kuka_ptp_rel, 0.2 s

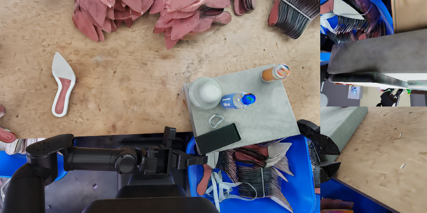R joints 93 -90 -42 -46 -136 64 47, 235 -626 32, 56 45 -69, -67 -24 -70, 12. L joints -33 28 -100 -114 113 1 13, 96 -222 19, -10 -94 -34, -4 -34 94, 14. Camera 300 -7 767, 2 -5 -100, -1 -100 5

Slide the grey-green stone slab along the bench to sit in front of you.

R: PTP_REL {A1 -0.98, A2 1.72, A3 -1.04, A4 -2.16, A5 0.03, A6 -0.22, A7 -2.55}
R: GRIP(11.4)
L: PTP_REL {A1 0.40, A2 0.00, A3 0.20, A4 -0.18, A5 -0.48, A6 -1.08, A7 0.37}
L: GRIP(13.2)
